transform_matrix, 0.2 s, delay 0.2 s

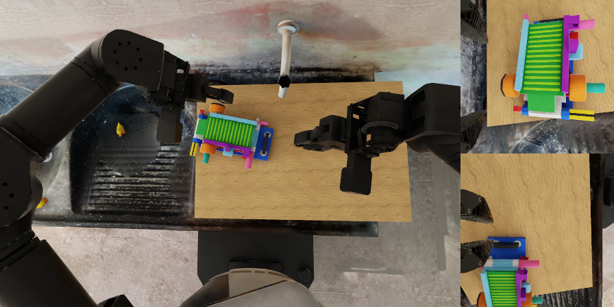R 389 -124 168, -3 42 -91, 17 90 41, 23. L 518 106 154, 10 -27 -96, 21 95 -25, 92. Camera 281 -5 890, 12 9 -99, 1 -100 -9
right matrix: -0.985 0.170 -0.034 0.389 0.140 0.898 0.417 -0.124 0.102 0.406 -0.908 0.168; gripper: 0.023
left matrix: -0.973 0.208 0.103 0.518 0.173 0.946 -0.275 0.106 -0.154 -0.249 -0.956 0.154; gripper: 0.092

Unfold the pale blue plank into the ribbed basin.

right matrix: -0.982 0.184 -0.044 0.360 0.150 0.901 0.408 -0.214 0.115 0.394 -0.912 0.161; gripper: 0.024
